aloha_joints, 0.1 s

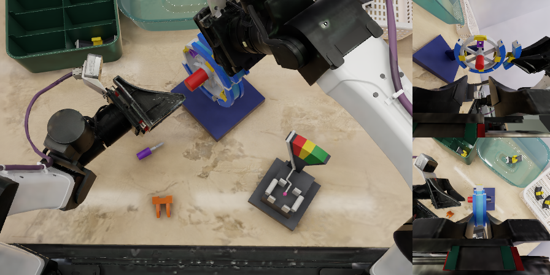R joints 39 102 112 -57 -2 -4, 346 -21 270, 49 45 -75, 68 -73 0, 30. L joints -22 93 21 72 25 -72, 313 66 156, 68 -73 -1, -21 -21 96, 54. Camera -2 -2 848, 33 1 -94, 1 -100 -1
[-0.386, 1.625, 0.360, 1.264, 0.439, -1.264, 0.63, 0.674, 1.782, 1.946, -0.995, -0.044, -0.064, 0.35]

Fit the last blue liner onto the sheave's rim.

[-0.393, 1.631, 0.374, 1.269, 0.429, -1.268, 0.63, 0.674, 1.782, 1.946, -0.995, -0.044, -0.064, 0.19]
